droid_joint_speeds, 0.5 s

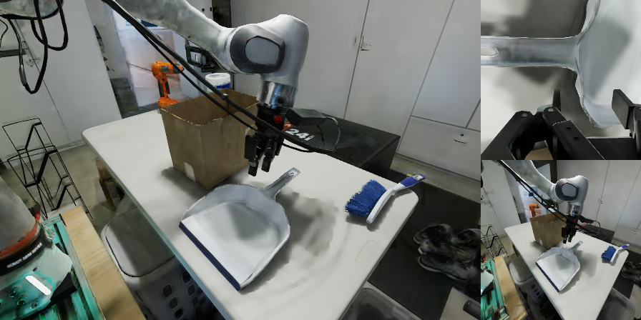R joints 1 22 -27 -102 2 106 -122, 509 -253 107, -31 -3 -95, -95 -9 31, 56. Camera 136 -591 460, 57 62 -54, 73 -69 -3

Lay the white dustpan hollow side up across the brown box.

[0.02, -0.04, 0.04, -0.17, -0.02, 0.14, 0.03, 0.37]
